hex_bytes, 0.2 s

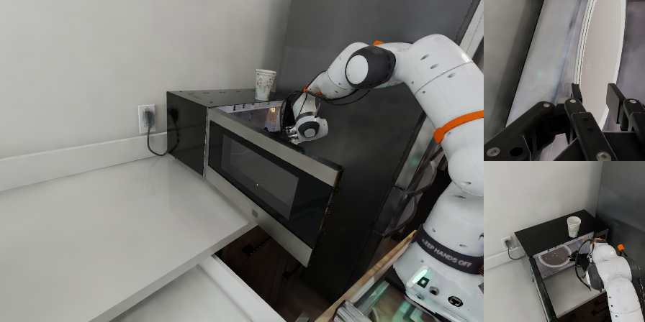R 103 404 1069, -89 43 16, -42 -90 6, 30. Camera 489, 5 42 91, 99 -12 0

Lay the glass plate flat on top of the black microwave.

8057FC8027FE7F5801A8F
